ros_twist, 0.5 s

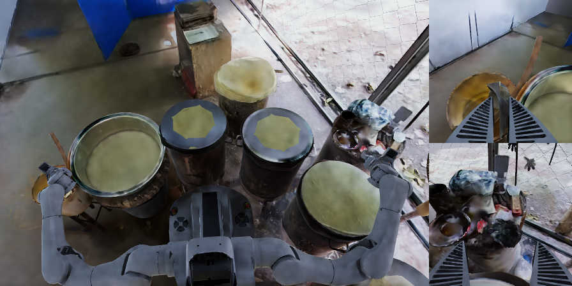R 410 -831 464, 54 -52 -66, -70 -72 0, 119. L 488 781 400, 49 57 -66, 79 -61 5, 27. Camera -132 -21 1504, 56 -2 -83, -6 -100 -2

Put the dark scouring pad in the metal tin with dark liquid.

right_twist: {linear: {x: 0.010, y: -0.013, z: -0.019}, angular: {x: 0.01, y: 0.02, z: -0.02}}
right_gripper: {position: 0.120}
left_twist: {linear: {x: -0.002, y: 0.064, z: -0.047}, angular: {x: -0.06, y: 0.05, z: 0.21}}
left_gripper: {position: 0.006}
